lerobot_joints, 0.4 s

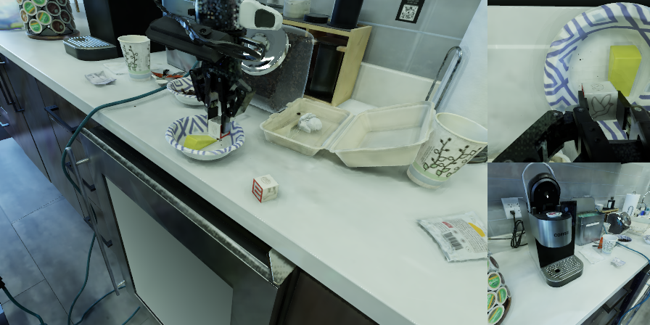R joints -27 25 -5 -102 4 129 -37, 553 -346 59, 0 1 -100, -3 100 1, 31. Camera 218 -685 302, 64 52 -57, 67 -74 7
{"j1.pos": -27.4, "j2.pos": 25.4, "j3.pos": -5.3, "j4.pos": -102.3, "j5.pos": 3.9, "j6.pos": 128.8, "j7.pos": -37.1, "grip.pos": 35}

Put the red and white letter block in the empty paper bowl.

{"j1.pos": -27.1, "j2.pos": 27.3, "j3.pos": -5.2, "j4.pos": -101.8, "j5.pos": 3.5, "j6.pos": 130.1, "j7.pos": -37.0, "grip.pos": 0}
